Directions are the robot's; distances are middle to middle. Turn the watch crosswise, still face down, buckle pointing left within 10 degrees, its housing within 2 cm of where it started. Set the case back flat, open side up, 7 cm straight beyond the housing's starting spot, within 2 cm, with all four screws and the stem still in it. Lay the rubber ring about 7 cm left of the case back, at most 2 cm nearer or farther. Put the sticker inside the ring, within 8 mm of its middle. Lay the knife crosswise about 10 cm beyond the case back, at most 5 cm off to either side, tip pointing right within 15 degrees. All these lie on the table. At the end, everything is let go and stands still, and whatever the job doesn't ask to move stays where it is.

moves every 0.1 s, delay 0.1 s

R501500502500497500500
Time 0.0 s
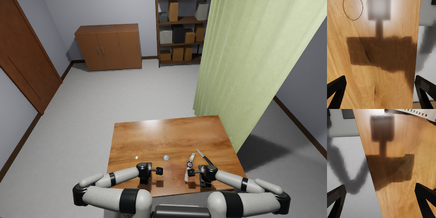C545 R564771351501600497506503600089e616682297 L470770355500600498498498400089e415681305

R500500504501494501500 L500499503
R504502513502484501500 L500499502
R509503520503476500500
R513503526504470499493e497487498
R512503526504467500493e497490501 L501500502
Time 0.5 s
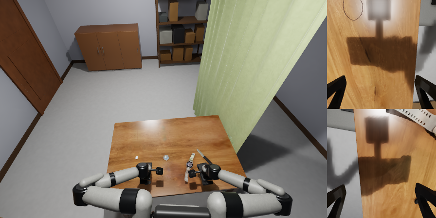C545 R566773355500600499480501598088e616680296 L470770355500600498498498400089e415681305

R512501530504467499488
R509500531505466499492
R508503529504466499487
R507504527504466500492
R506505527504466500488
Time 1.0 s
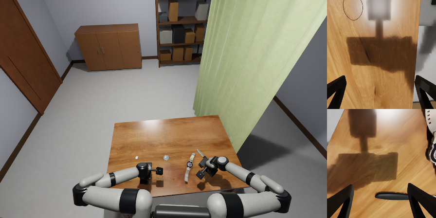C545 R573775367501600505432497573069e615679298 L470770355500600498498498400089e415681305

R506506526503466499493
R505506526503466498490
R503505526504466498494
R503505526504466498494
R503506526503466498500
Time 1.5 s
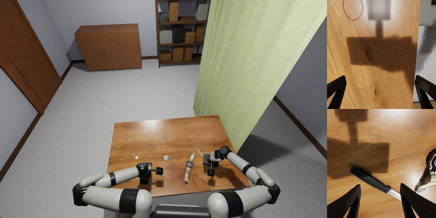C545 R581777382501599513401499515050e611687309 L470770355500600498498498400089e415681305

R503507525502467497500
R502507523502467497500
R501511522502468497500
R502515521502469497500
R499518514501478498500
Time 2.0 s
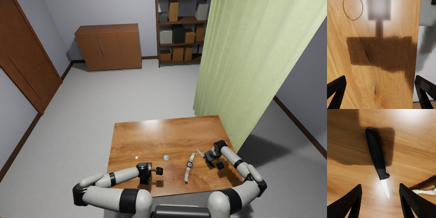C545 R587781395500598520410509457048e606696318 L470770355500600498498498400089e415681305

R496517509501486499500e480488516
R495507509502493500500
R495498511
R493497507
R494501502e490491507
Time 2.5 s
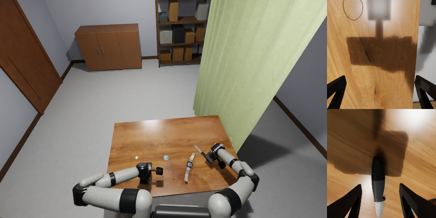C545 R588788398500598520419512442048e600696323 L470770355500600498498498400089e415681305

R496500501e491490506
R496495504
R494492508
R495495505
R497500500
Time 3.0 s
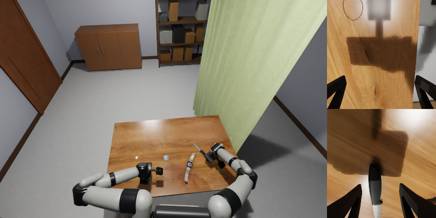C545 R588789398499598521419511442048e598693324 L470770355500600498498498400089e415681305

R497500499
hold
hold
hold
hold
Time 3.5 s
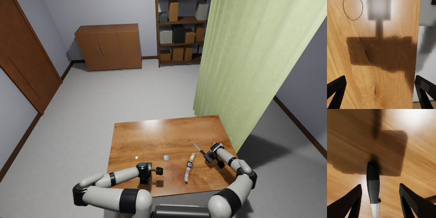C545 R587788398498598520419511442048e598693324 L470770355500600498498498400089e415681305

hold
R500496504
R499492507502501501500
R493487519505502504500
R490485529508503506500e488491508
R490492529508503506500e484493511
R490499524507502504500
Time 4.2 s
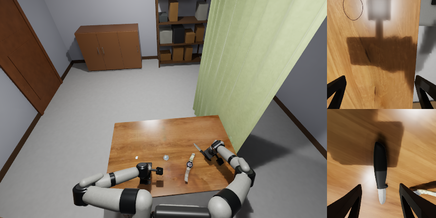C545 R586784406494596528417511446048e596692326 L470770355500600498498498400089e415681305

R491506515504501503500
R495512505
R498516498e490503505
R499513497e490500505
R497504500
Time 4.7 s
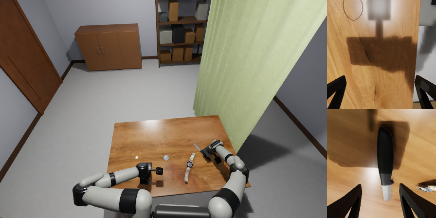C545 R585789410493595532415511448048e591693329 L470770355500600498498498400089e415681305

R495496504
R498498502
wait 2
R498500500
hold
R498507501500500500495
R497514502500500501495
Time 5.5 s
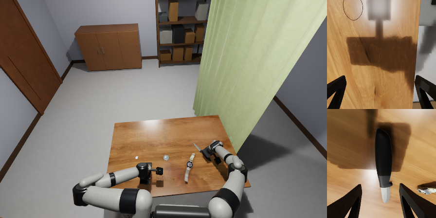C545 R584789411492594532415511448047e589694330 L470770355500600498498498400089e415681305

R497520501500500501493
R498522498
R500516498e487505505
R499510499e487501505
R499503500500500499495
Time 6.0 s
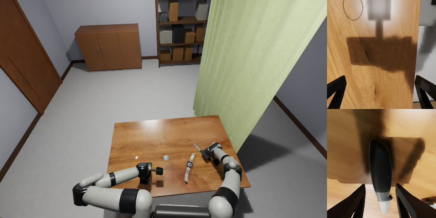C545 R583797411492594532415510448039e586698332 L470770355500600498498498400089e415681305

R498498502501500500495
R500499500500500500492
R501500500500500499492
R501500500500500499492
R501500499500500499492
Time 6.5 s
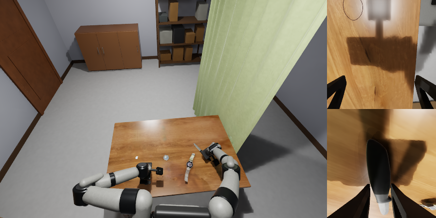C545 R583797412491594533415510448025e584698333 L470770355500600498498498400089e415681305

R502500500500500499492
R500500500500500500492
R500500500500500500495
R501500500500500500495
R500493500500500500506
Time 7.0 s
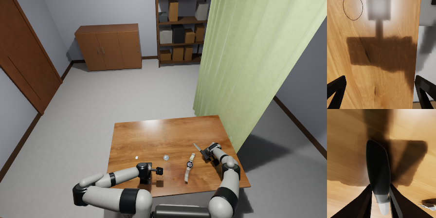C545 R583797412492594533415511448022e584697333 L470770355500600498498498400089e415681305

R500487500
R500482501
R504482501
R504489499
R503496499
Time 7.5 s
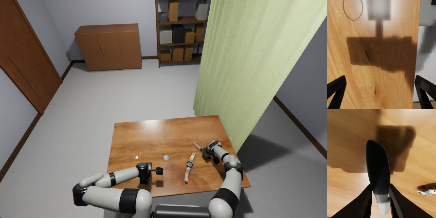C545 R582790412491594533416511447022e586694332 L470770355500600498498498400089e415681305

R501501499
R501502498
R501502498
R501501499
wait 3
R499496500499501500500
R498492500499502501500
R493485505500511502500
R488480509500519502500
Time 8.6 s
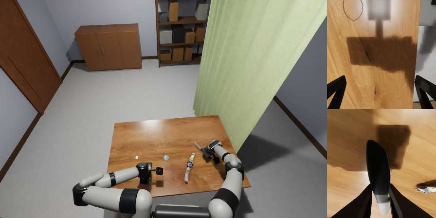C545 R582789412492594532413509451022e586692332 L470770355500600498498498400089e415681305

R482484511499525504500
R479489512499529505500
R477497510499531505500
R475500510500530505500
R475503509501530505500
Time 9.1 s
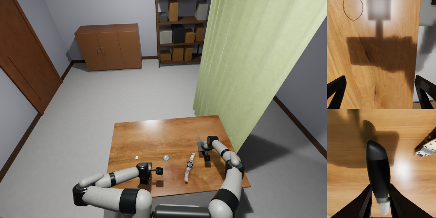C545 R575783417503595532400503500022e586690333 L470770355500600498498498400089e415681305

R476502510502531505500
R476500510502532505500
R477500510503532505500
R476500510504531505500
R476501509504531505500
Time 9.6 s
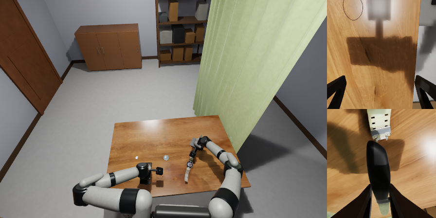C545 R566784422514594532416495554022e585694334 L470770355500600498498498400089e415681305

R475500509505531505500
R474500509506530506500
R472501509506530506500
R473501509507531505500
R473506508508530505500
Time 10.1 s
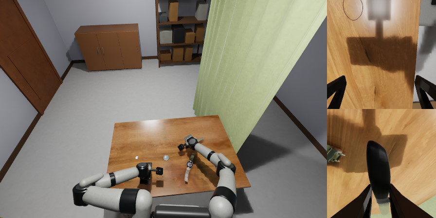C545 R556783428525592531458481589022e577700337 L470770355500600498498498400089e415681305

R474511507508529505500
R479517505506523504500
R482519505505517503500
R489519503504509502500
R494518500502503500500
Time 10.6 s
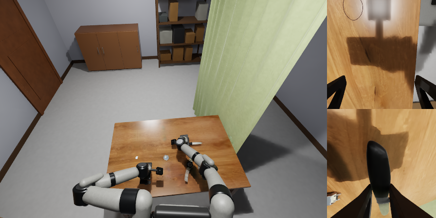C545 R547789432531590529499469595022e558709341 L470770355500600498498498400089e415681305

R498515499
R501510500
R498505501
R498502501
R499501501501499500525
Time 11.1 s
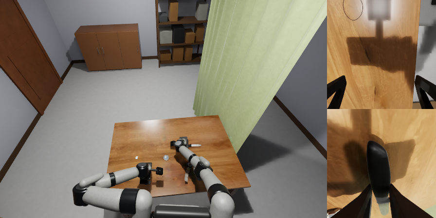C545 R546795431532590529501469595022e553711341 L470770355500600498498498400089e415681305

R500500501501500500525
R501500501500500500516
hold
hold
hold
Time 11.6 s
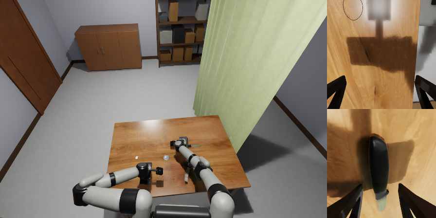C545 R546795431531590530501469595046e553711341 L470770355500600498498498400089e415681305

hold
hold
hold
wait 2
R499491500
R499483500
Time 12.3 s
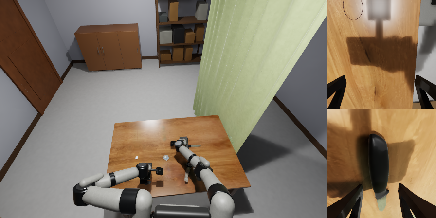C545 R546795431532590529501469595046e554711341 L470770355500600498498498400089e415681305

R501469501
R505458503
R507463494497496500500
R508471484494491500500
R512486471489485501512
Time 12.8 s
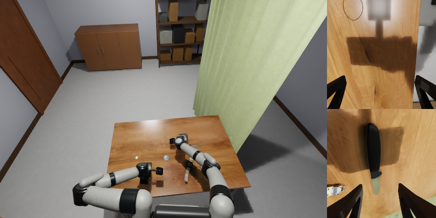C545 R544782430530591529497470595046e562705341 L470770355500600498498498400089e415681305

R515495463486481502512
R516498458485479503519
R515498458486479503513
R513497458487478504514
R511498457487478505508
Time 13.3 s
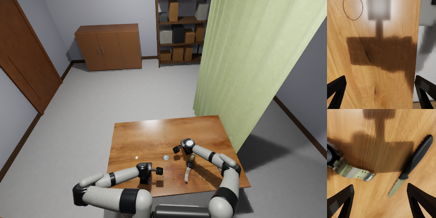C545 R546779410515598515461492592070e585696333 L470770355500600498498498400089e415681305

R512502457488479506500
R512506459490480506500
R509512469493485505500
R505514480495491504500
R501514490497496502500
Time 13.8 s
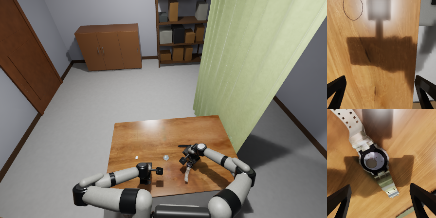C545 R550781393503600502434500575076e596691325 L470770355500600498498498400089e415681305

R501513495
R501509498
R499505498
R499502498
R500502498
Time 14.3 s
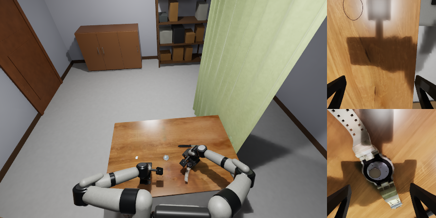C545 R549786390501600500431501572076e597693325 L470770355500600498498498400089e415681305

R500502498
hold
hold
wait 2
R499510499500500500495
R499520497500500501495
